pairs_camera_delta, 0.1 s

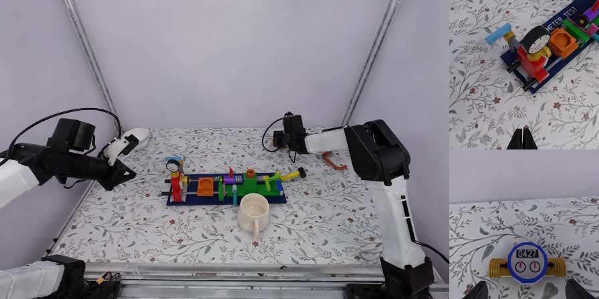R 266 -54 950, 7 -17 98, 100 3 -7, 67. L -272 74 626, 45 23 86, 76 42 -51, 0. Camera 660, -2 -77 -64

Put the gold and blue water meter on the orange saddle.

R: position x=+1 y=-3 z=+2 rotation rx=+0.7 ry=+0.3 rz=+0.3 grip=+1 | L: position x=+0 y=+0 z=+0 rotation rx=+0.0 ry=+0.0 rz=-0.1
